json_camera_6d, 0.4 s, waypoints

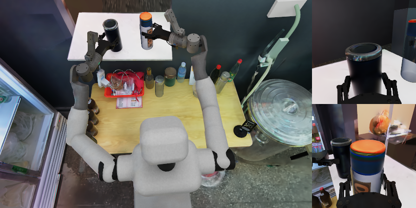R -46 -386 995, -87 -39 30, 49 -78 39, 64. L -238 -354 1012, 39 -82 42, 92 34 -18, 72. Camera 1348, 0 -45 -89
{"right": {"position": [-0.046, -0.386, 0.995], "rotation": [-0.079, -0.489, -0.869, 0.486, -0.780, 0.395], "gripper": 0.064}, "left": {"position": [-0.238, -0.354, 1.012], "rotation": [-0.004, -0.454, -0.891, 0.923, 0.341, -0.178], "gripper": 0.072}}

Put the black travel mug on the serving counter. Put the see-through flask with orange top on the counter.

{"right": {"position": [-0.056, -0.383, 1.007], "rotation": [-0.079, -0.488, -0.869, 0.485, -0.781, 0.394], "gripper": 0.023}, "left": {"position": [-0.235, -0.354, 1.018], "rotation": [-0.003, -0.449, -0.893, 0.921, 0.347, -0.178], "gripper": 0.031}}
